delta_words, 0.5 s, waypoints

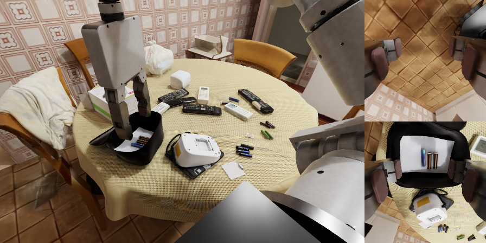R -143 342 418, 1 100 0, 34 0 94, 101. L -613 519 26, 7 100 -4, 99 -7 -8, 102. Base. Head -38 39. Camera 451, 0 63 78, 100 0 0

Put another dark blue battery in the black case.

R right 104 up 4 away 154 tipaway 2 ccw 5 tipleft 1 close 1 L right 0 tipaway 0 B500500501 E501500
